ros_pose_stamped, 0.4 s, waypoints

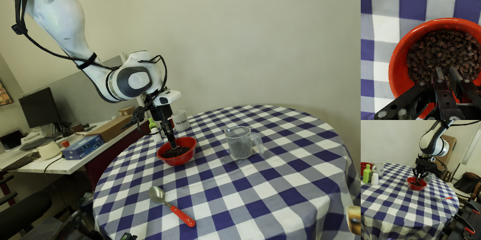R 550 0 70, 1 1 -100, 74 68 1, 14. Camera 88 -415 343, 77 57 -29, 50 -82 -30
pose: {position: {x: 0.5498, y: -0.0005, z: 0.0695}, orientation: {x: 0.403, y: 0.915, z: 0.004, w: 0.001}}
gripper: {position: 0.0144}

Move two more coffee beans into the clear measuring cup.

pose: {position: {x: 0.5657, y: -0.0885, z: 0.1213}, orientation: {x: 0.407, y: 0.914, z: -0.002, w: 0.000}}
gripper: {position: 0.0000}
